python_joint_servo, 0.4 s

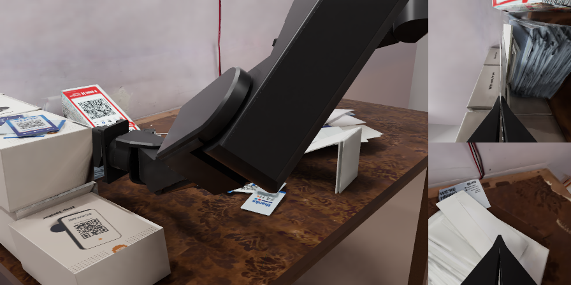R joints -49 26 55 -39 -63 -18 23, 665 -362 79, 72 -15 -68, -20 -98 -1, 0. L joints 16 -34 -39 60 -48 32 -31, 521 396 101, 95 31 4, 4 0 -100, 1. Camera -189 734 358, 68 -65 -33, -69 -72 -1
right.servo_j([-0.862, 0.446, 0.957, -0.679, -1.100, -0.315, 0.395])
right.gripper.move(0.000)
left.servo_j([0.274, -0.599, -0.680, 1.055, -0.830, 0.567, -0.535])
left.gripper.move(0.001)

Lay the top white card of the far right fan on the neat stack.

right.servo_j([-0.923, 0.276, 0.932, -0.320, -1.107, -0.288, 0.264])
left.servo_j([0.273, -0.595, -0.682, 1.055, -0.826, 0.564, -0.526])
left.gripper.move(0.024)
